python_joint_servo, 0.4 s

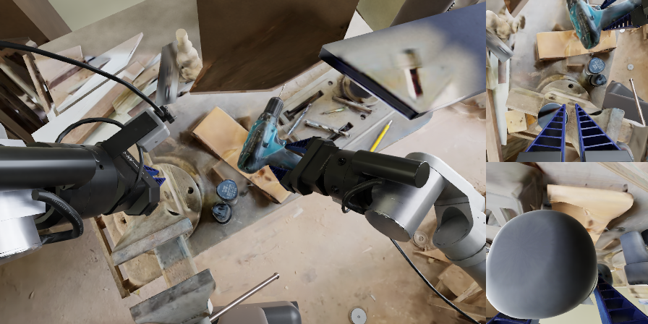R joints -27 -61 24 -119 -64 54 85, 423 -140 93, 43 46 -77, -75 66 -2, 57. L joints -74 66 -40 -122 87 86 66, 369 92 226, 27 -33 -91, -77 -64 0, 17. Camera 237 -43 729, 28 -2 -96, -8 -100 0
right.servo_j([-0.466, -1.064, 0.415, -2.078, -1.125, 0.948, 1.485])
right.gripper.move(0.057)
left.servo_j([-1.299, 1.155, -0.701, -2.133, 1.525, 1.494, 1.152])
left.gripper.move(0.017)

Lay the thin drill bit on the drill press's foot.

right.servo_j([-0.598, -0.875, 0.542, -1.984, -0.961, 1.004, 1.563])
right.gripper.move(0.016)
left.gripper.move(0.016)
